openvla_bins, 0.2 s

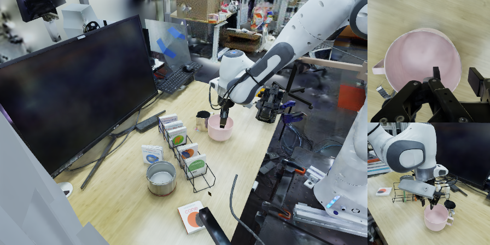R 179 0 1074, 1 73 68, -20 67 -71, 40. Camera 798, 0 -78 -63

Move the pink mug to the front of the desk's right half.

125 129 125 128 128 128 120
